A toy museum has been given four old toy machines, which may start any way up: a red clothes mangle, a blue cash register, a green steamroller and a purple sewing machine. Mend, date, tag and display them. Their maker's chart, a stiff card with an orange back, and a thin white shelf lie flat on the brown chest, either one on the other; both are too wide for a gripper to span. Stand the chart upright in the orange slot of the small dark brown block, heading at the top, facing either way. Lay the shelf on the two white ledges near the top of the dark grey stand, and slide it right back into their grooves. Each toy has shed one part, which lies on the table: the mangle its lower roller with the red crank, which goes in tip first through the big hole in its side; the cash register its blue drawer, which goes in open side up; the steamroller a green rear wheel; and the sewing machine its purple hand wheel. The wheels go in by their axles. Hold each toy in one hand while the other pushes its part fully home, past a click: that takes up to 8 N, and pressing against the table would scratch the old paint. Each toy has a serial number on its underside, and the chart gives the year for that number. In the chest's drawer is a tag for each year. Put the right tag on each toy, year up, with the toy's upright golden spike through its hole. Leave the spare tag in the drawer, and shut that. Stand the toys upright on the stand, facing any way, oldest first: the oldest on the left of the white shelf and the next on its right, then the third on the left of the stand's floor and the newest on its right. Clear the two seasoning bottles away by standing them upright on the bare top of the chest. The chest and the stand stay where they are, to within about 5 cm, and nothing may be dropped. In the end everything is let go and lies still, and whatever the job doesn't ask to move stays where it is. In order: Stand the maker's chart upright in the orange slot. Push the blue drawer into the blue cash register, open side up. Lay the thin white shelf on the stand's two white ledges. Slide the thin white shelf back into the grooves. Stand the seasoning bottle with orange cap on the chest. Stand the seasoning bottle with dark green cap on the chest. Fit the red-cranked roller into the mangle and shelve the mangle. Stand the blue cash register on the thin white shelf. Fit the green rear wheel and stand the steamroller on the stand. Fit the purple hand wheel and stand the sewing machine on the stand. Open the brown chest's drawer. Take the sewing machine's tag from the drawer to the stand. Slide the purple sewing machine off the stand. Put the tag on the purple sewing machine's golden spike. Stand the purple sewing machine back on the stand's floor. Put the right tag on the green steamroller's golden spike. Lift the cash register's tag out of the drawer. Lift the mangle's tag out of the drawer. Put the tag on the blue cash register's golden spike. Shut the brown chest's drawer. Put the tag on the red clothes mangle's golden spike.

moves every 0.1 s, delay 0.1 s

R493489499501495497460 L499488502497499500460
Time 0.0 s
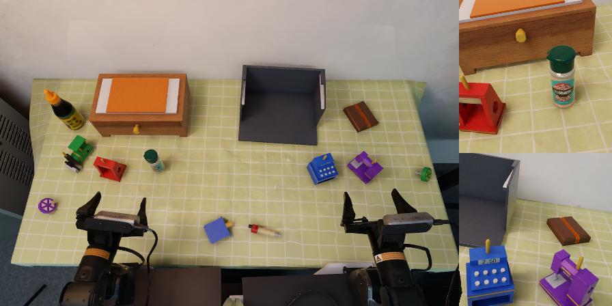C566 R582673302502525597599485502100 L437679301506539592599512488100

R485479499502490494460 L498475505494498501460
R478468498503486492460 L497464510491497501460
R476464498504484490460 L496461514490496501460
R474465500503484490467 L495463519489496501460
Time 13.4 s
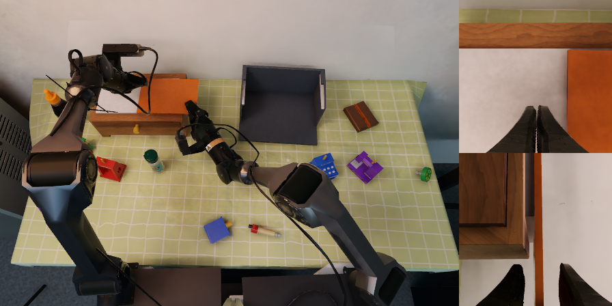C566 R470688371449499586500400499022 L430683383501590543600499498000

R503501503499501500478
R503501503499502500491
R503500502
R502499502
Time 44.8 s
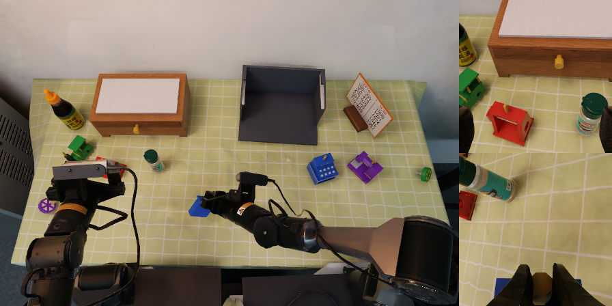C566 R488690306441564549577562512014 L429657312491556582600505507078

R497496506520497489490
R498496505519497488490
R500496505519498488490
R502497504518498487490
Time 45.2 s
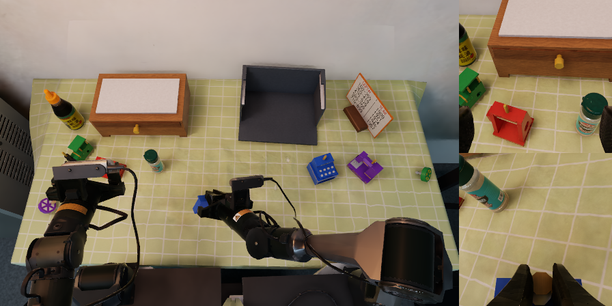C566 R488691307448561560585546527014 L429657312491556582600505507078

R503496504517499486490
R505497502517499485490
R506497502516499485490
R507499501515500484490
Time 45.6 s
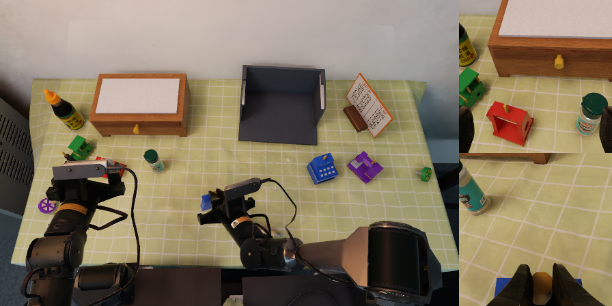C566 R491692308457557570590523536014 L429657312491556582600505507078

R508499500514500484490
R504498500510500490490
R501499501505500495490
R498501501
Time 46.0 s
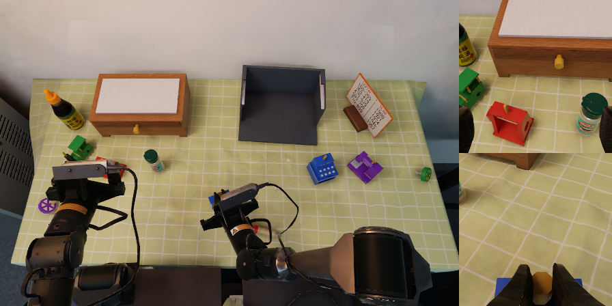C566 R494694308466553578592502539014 L429657312491556582600505507078

R496503500
R496504500501500501490
R496504500
R495502500
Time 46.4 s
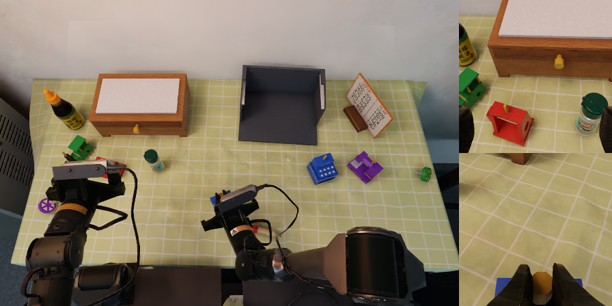C566 R494696308468553578592499538014 L429657312491556582600505507078

R495499499
R496498499
R496497499
R496496500
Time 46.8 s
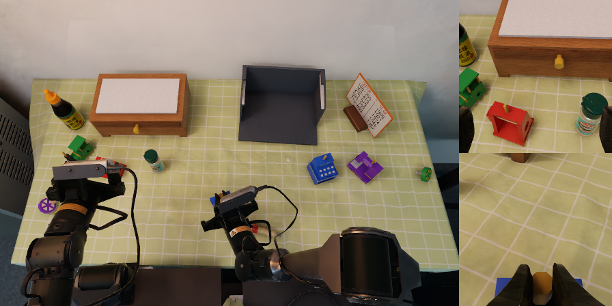C566 R494697308468553579592499538014 L429657312491556582600505507078

R496496500
R496496499
R497497500
R498497500
R498497500
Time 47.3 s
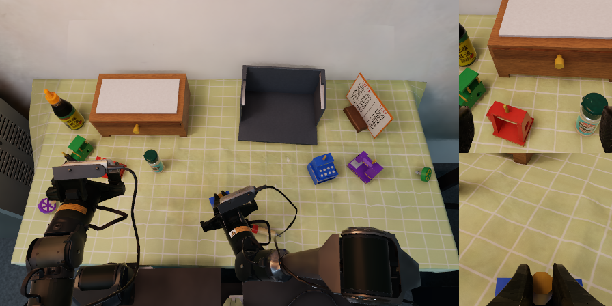C566 R494697308467553579592500539014 L429657312491556582600505507078

R499498500
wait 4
R499502500
R499505500
R499508500
R500510500
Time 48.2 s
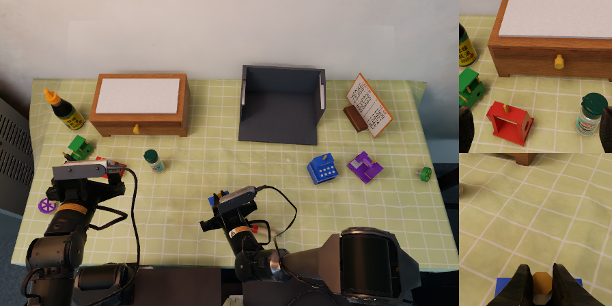C566 R493697308466552578592501539014 L429657312491556582600505507078

R501513500
R502513500
R502511500
R503508500
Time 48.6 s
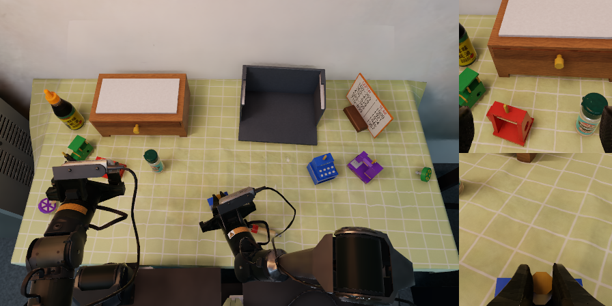C566 R492699308466552578592502539014 L429657312491556582600505507078

R503507500
R503507500
R503507500500500498522
R503507500500500497522
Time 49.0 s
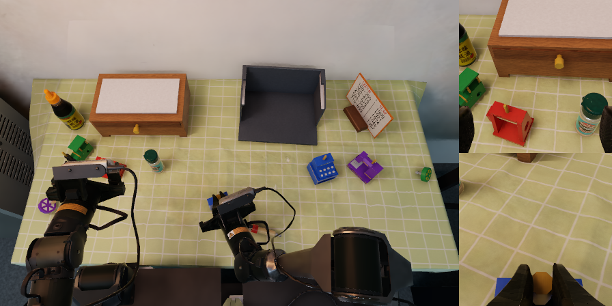C566 R492699308466551579592502539016 L429657312491556582600505507078

R503506500500500498517
R503504500
R502502500
hold
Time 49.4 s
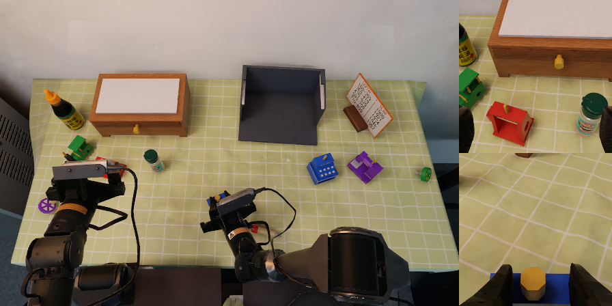C566 R493701308467552579592500539035 L429657312491556582600505507078

hold
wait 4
R504493490 L512505502494504498462
R509487480 L524510504489508495462
R517479476 L534514504483510494476
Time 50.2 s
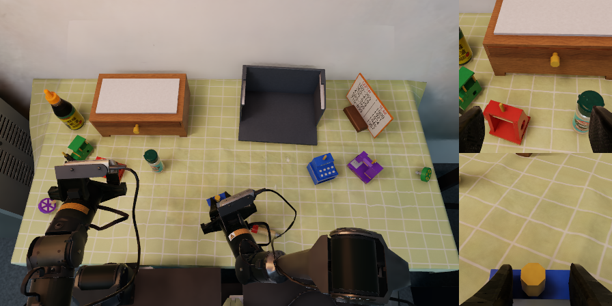C566 R493700306466552578592500540035 L431658312494559581600504504055

R524473479499502502500 L538514503481509495495
R531472489497503504540 L540513501481508497500
R535473497496504505540 L539513499481507500500
R534477507495503506540 L538511497483505503500
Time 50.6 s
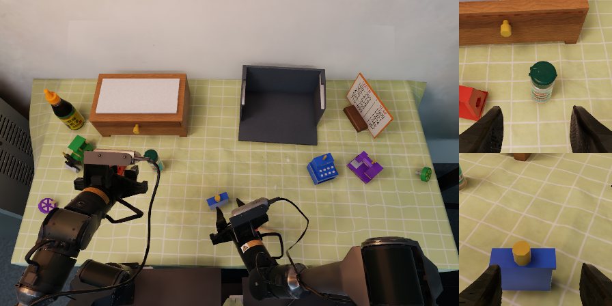C566 R501692300465552578592503539058 L445663312507574566600498491041

R533480514494501507522 L539510496484504505500
R524485525493499507509 L538509495487503506500
R515487532493496507500 L538509495488503508500
R510489535494493505500 L538509495488503508500
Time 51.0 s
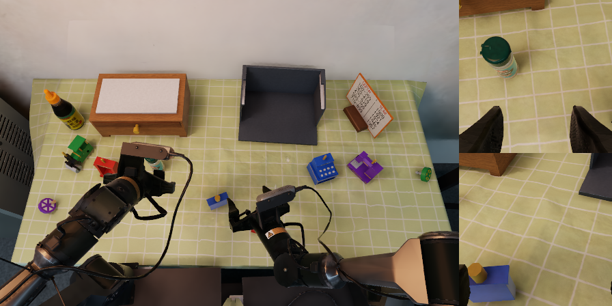C566 R512686307464553577593512535089 L458667310507585552599501484041

R510490535494492503500 L538510495487503508500
R516492531495493500500 L537512495485504507500
R521493529495494498500 L537514495483505505500
R527495525496495496500 L538517494481506504500
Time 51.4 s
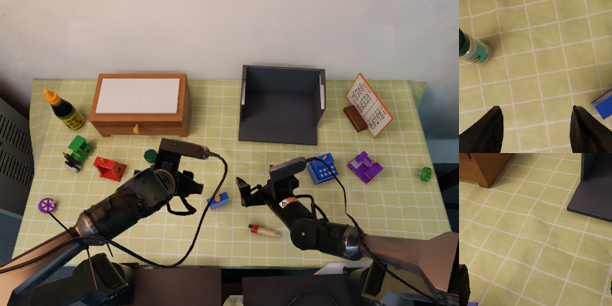C566 R518684319459557571591517539089 L471671309501592538597508478041

R530496522496495495500 L539519493480508503500
R532496518496496494500 L538520492480509502500
R535497515496496493500 L538521491480509501500
R536497512496497493500 L536523491481508500500
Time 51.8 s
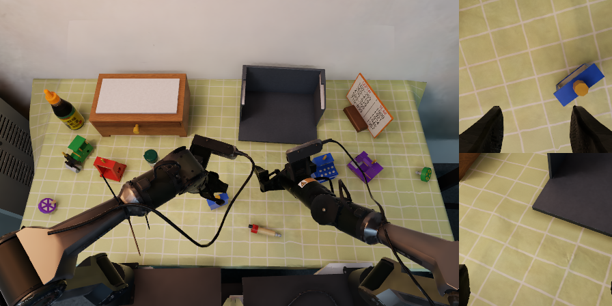C566 R529685326462564567591513540089 L484678308500598518595506469041

R538497509496497493500 L534525491482507500500
R538496506497497493500 L522526493488505500500
R539495504497496494500 L511525495493503500500
R539495500496496494500 L505516497497502500500
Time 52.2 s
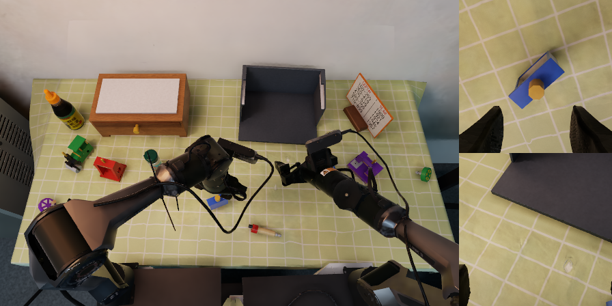C566 R543686329467570563591507540089 L493686306500600502593500462041

R538495497495496495500 L502510498
R535501493491498495500 L501505497
R534508490488498493500 L500503497
R529516490484501492500 L500503497
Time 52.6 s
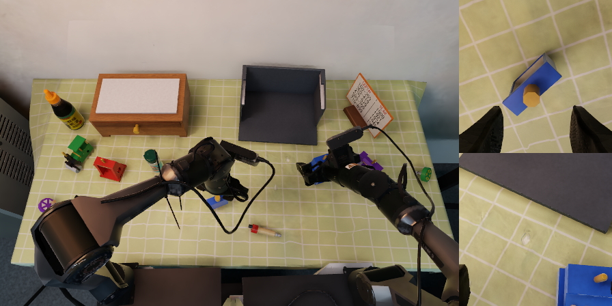C566 R557687328471577556591504541089 L494689306500600501592500462041

R525520490482504492500 L500503497
R516516493486504495500 L500502498
R515515496488505495500 L500502499
R513514498490505495500
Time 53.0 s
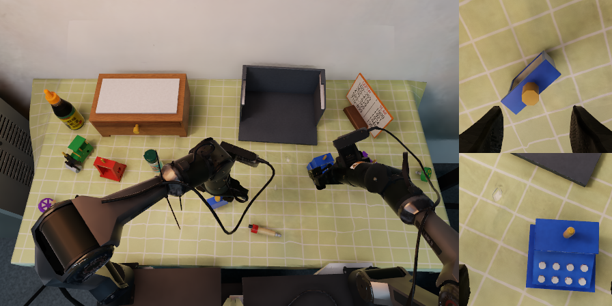C566 R565693325480588543593502538089 L494689305500600500592500461041

R513514500491505495500
R511513499492504495500
R506507500495503497500
R502505501497502499500
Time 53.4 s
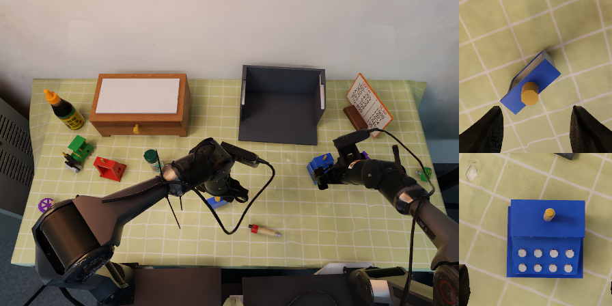C566 R569698324488592536594500533089 L494689305500600500592500461041

R500505502
R499506503
R498506505
R498506505
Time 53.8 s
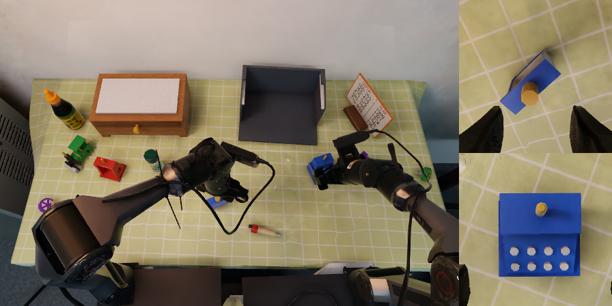C566 R570701325489593534595499532089 L494689305500600500592500461041

R498507504
R498504503
R498502501
R498501500
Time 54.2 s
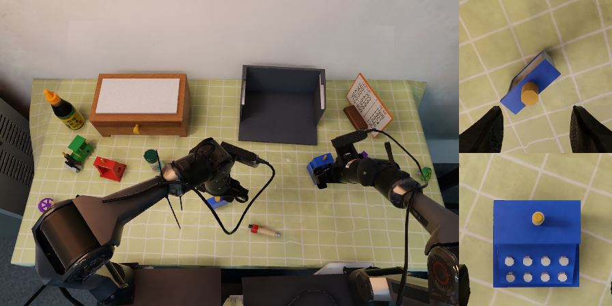C566 R570702326489593535595499532089 L494689305500600500592500461041

R498500500
R498500500
R498500499
hold
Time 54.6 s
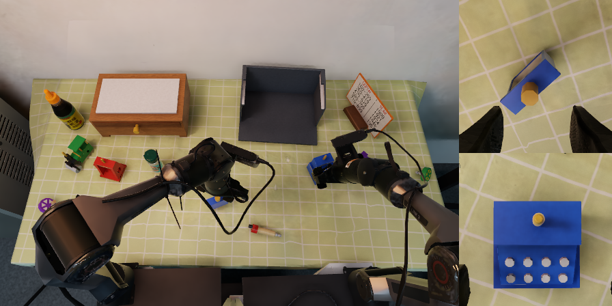C566 R570703326489593535595499532089 L494689305500600500592500461041

hold
hold
hold
hold
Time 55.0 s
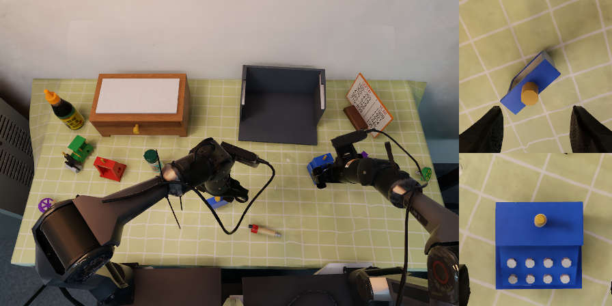C566 R569703326489593535595500532089 L494689305500600500592500461041

R498509504 L498509499
R497516508 L496517498
R497517510 L495519498
R497515510 L497518500
R498512509 L499515501
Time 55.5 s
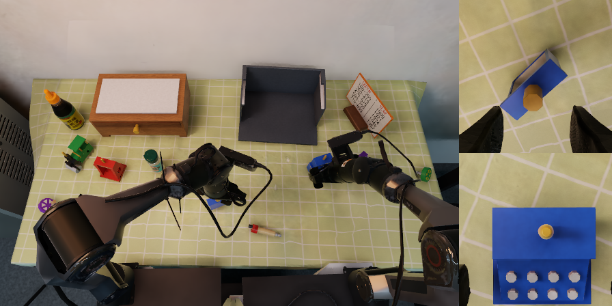C566 R568707327488594533595500532089 L493694304500600500592500461041

R498510508 L500513501
R499508507 L499511500
R499507507 L499509500
R499507506 L499509500
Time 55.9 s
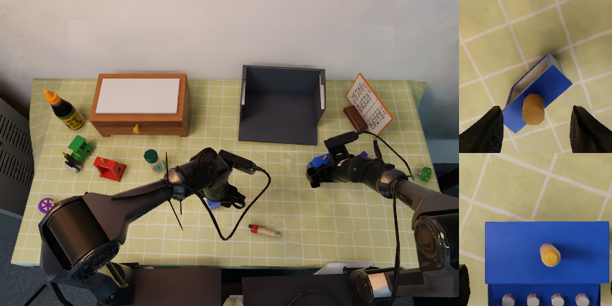C566 R568711329488594533595500532089 L493698304500600500592500460040

R499507506 L500509501
R499506506 L500509501
R500504505 L500506500
R500501504 L500503500
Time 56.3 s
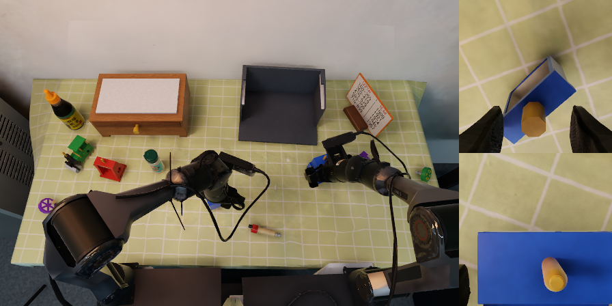C566 R567714330488594533595501532089 L493701304500600500592500460040

R501499503501500500460 L500501500500501500460
R501499503501500500460 L500500500500501500460
R501499503501500499460 L500500500500500500475
R500499503501501500460 L500500500500500500487
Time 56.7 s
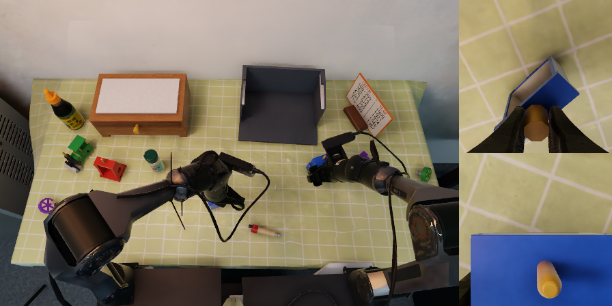C566 R567714330488593534595500532064 L493702304500600500592500460014

R501499503500501500460 L500500500500500500487
R501499503500500500460 L500500500500500500487
R500499502
hold
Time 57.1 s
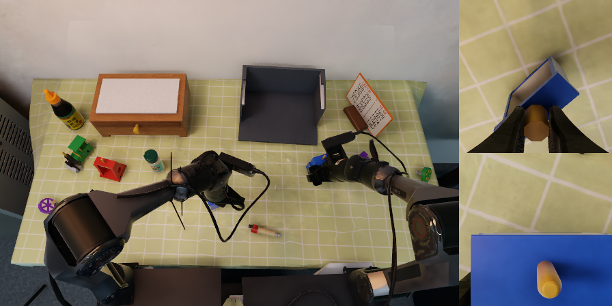C566 R567714331488593534595501532064 L493702304500600500592500460013

hold
hold
R499486500 L500487500
R499474500 L499475500
R489468501499505502490 L502466499501505496490
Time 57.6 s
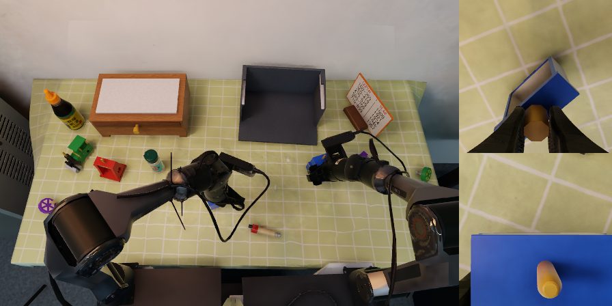C566 R567713330488594532595501532064 L493701304500600500592500460013

R480467503497509504490 L505461497503511492490
R470474503494514505490 L507466496505516489490
R464480503493517506490 L507471495506518488490
R461484503492520507490 L506476494507519488490
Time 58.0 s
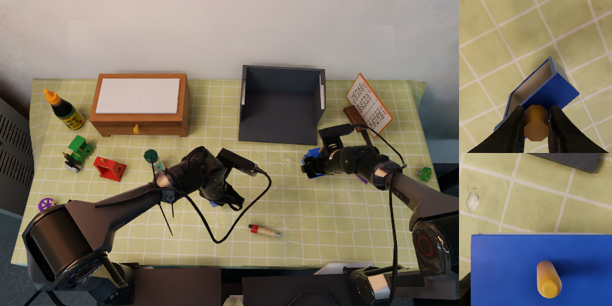C566 R561705332488595529597505522064 L494691303508600502586494449013

R460488502491521507490 L505480494508519487490
R459490501490522507490 L506481495510519487490
R459491501490521506490 L506480496511518487490
R459491501490521507490 L506480497513518488490
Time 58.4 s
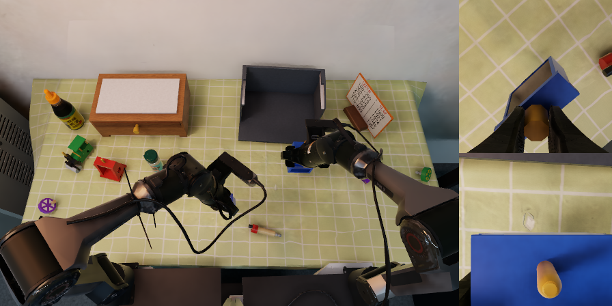C566 R547701333488597522599513498064 L495686300521598505572488431013

R459491501490521507490 L506479498513517488490
R459490501490521507490 L505479498514517488490
R458490500489521507490 L505479498515517489490
R457490499489521508490 L507480498516516489490
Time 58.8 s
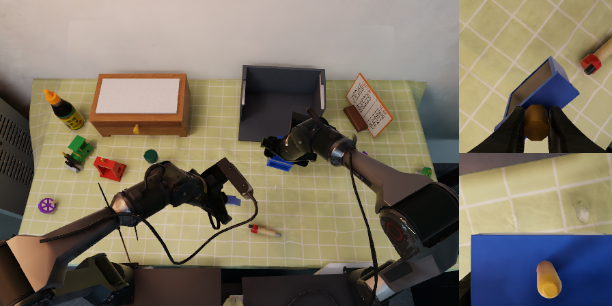C566 R534699335486598516595517474064 L497681299535593512555490417013

R457490498489521508490 L510481498516515488490
R462490498490518507490 L519484498516514487490
R467491497491516506490 L526486498516514485490
R480493497494510504490 L534489499517511485490
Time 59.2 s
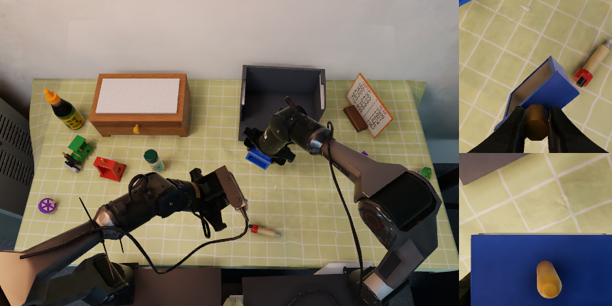C566 R522697336482598509586520452064 L500678298548586518540497408013

R490496496496505502490 L538492499519509484490
R496497496498502501490 L536496502521505485490
R498497497 L532501506522503488490
R498496498 L524502508523500491490
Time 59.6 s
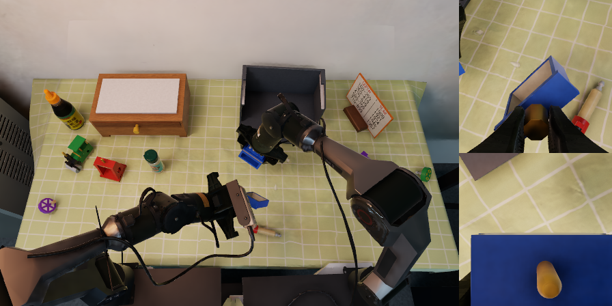C566 R518696336481598508582520446064 L511677297564572528530510405013

R498496498 L519501509524498493490
R498496498 L511500509524498494490
R498497498 L506499508524498495490
R498497499 L497498509523496499490
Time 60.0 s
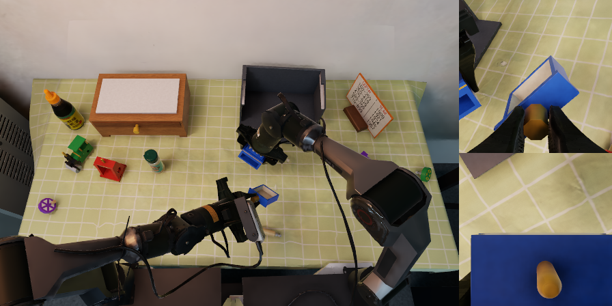C566 R518696336481598507582520446064 L516680299567558546532532411013

R499497500 L491498511523494502490
R500497500 L484499513522492506490
R500498500 L480499513521491508490
L476499513520491510490
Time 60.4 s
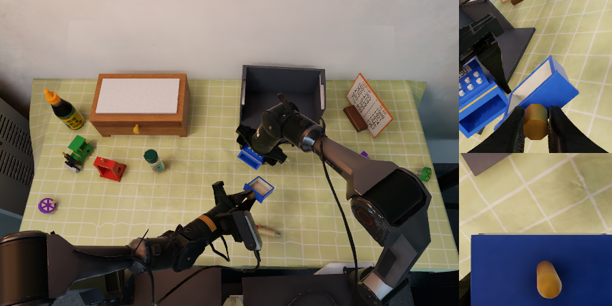C566 R518696335481598507582520446064 L513681302562547562535554424013

L475498513519491510490
L483498509513494507490
L487498510511495506490
L491499511510496506490
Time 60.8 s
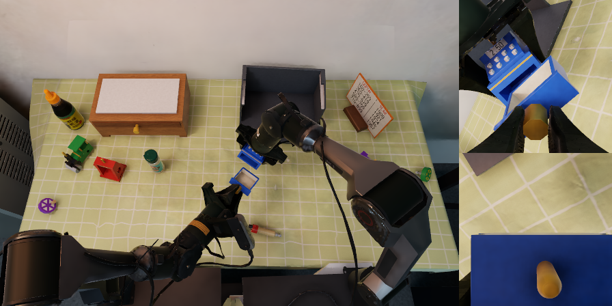C566 R518695335480598507582520446064 L505681306551541575535570438013

L491499511510496506490
L494499508507497504490
L499499507504499502490
L503500507
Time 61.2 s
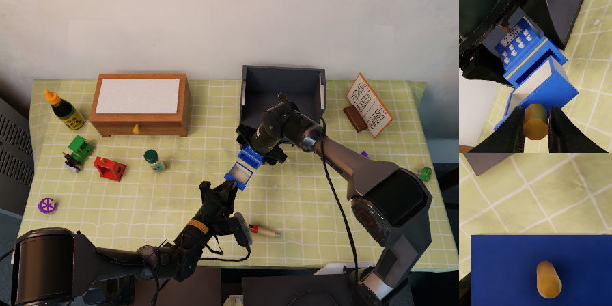C566 R517695335480598507582520446064 L503682309546537581532578446013

L505500507
L507499508
L508499508
L509498507501500497490
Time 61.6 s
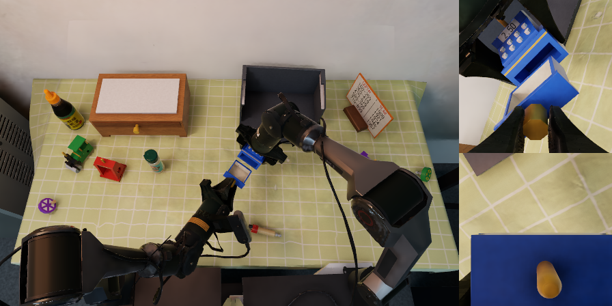C566 R517695335480598507582520446064 L502684311545538581530579447014

L509496505501501497490
L508494503501501497490
L507493503501500497490
L506493502501500497490
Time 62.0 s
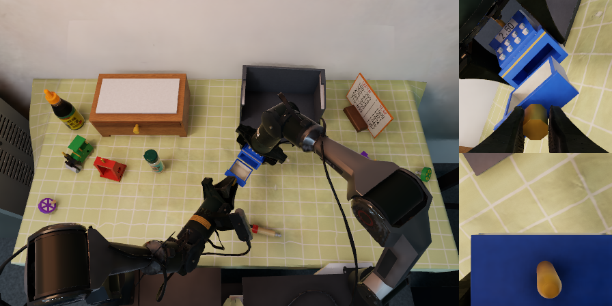C566 R518695335480598507582520446064 L503684312545538581530579446014

L506494502501500497490
L505494502
L504495501
L503496501
